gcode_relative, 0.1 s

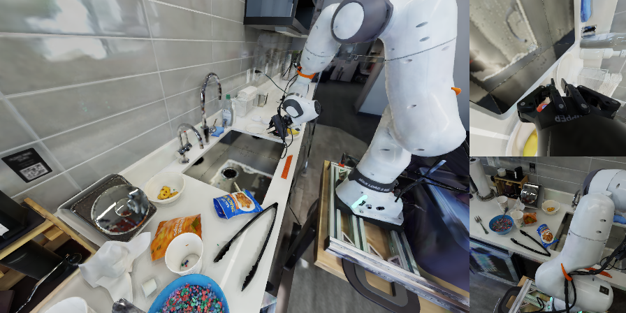R 478 -328 50, 67 -29 -69, 63 -28 73, 24. Camera 272 607 524, 34 -72 -61, -88 -47 5

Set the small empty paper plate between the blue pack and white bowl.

G91 G1 X0.0 Y0.0 Z0.0 A0.0 B0.0 C0.0 S24.4
